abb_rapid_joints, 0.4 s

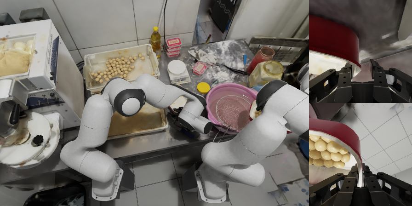R joints -26 14 -32 -108 -8 94 -74, 229 -740 254, -45 22 -87, -45 -89 0, 5. L joints -23 44 -44 -114 79 98 -28, 380 -95 54, 59 47 -65, -71 69 -15, 30. Camera -138 8 1116, 48 2 -88, 2 -100 -1
T_ROB_R: MoveAbsJ [-25.8,14.0,-31.7,-108.0,-8.3,94.2,-74.3], vmax, fine, tool0;
T_ROB_R: g_MoveTo 5.3;
T_ROB_L: MoveAbsJ [-23.0,43.6,-44.0,-114.5,79.2,97.7,-28.2], vmax, fine, tool0;
T_ROB_L: g_MoveTo 29.8;

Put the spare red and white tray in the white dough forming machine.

T_ROB_R: MoveAbsJ [-22.6,10.7,-31.1,-109.8,-13.7,92.9,-66.6], vmax, fine, tool0;
T_ROB_R: g_MoveTo 0.0;
T_ROB_L: MoveAbsJ [-23.6,45.2,-43.4,-112.7,80.1,98.6,-29.5], vmax, fine, tool0;
T_ROB_L: g_MoveTo 0.0;
